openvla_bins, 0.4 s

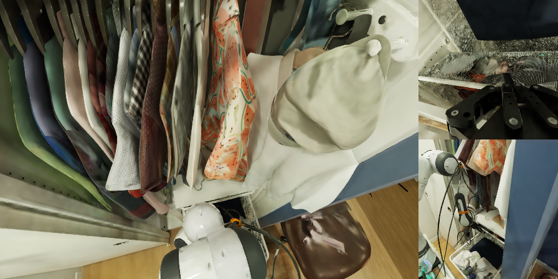R 9 368 1061, 34 -11 93, -94 6 35, 0. Camera 1036, 1 -48 -88

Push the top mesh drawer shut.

129 130 127 126 128 128 0
